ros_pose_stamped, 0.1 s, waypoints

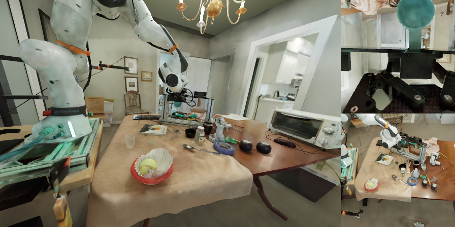R 682 136 290, 62 76 -21, -77 63 0, 81. Camera 188 -659 323, 46 86 -24, 89 -46 6
pose: {position: {x: 0.6816, y: 0.1359, z: 0.2897}, orientation: {x: -0.332, y: 0.703, z: 0.271, w: 0.567}}
gripper: {position: 0.0809}

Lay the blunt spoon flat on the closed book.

pose: {position: {x: 0.6709, y: 0.1253, z: 0.2901}, orientation: {x: -0.332, y: 0.706, z: 0.268, w: 0.565}}
gripper: {position: 0.0854}
